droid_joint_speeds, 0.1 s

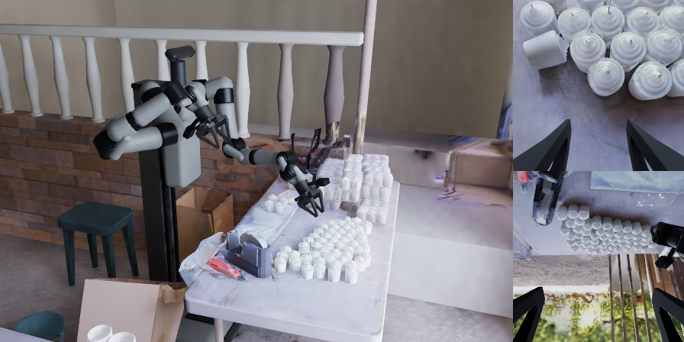R joints 48 80 112 -139 23 -66 -92, 282 -241 373, 57 1 -82, -2 100 1, 89. L joints -5 -13 -19 -88 1 60 10, 574 -16 62, 62 -16 -77, -25 -97 0, 47. Camera 939 -1641 830, -33 88 -34, 93 36 0

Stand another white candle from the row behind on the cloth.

[0.00, 0.00, 0.00, 0.00, 0.00, 0.00, 0.00, 0.01, -0.24, -0.15, 0.14, 0.77, -0.16, -0.50, -0.20, 0.46]
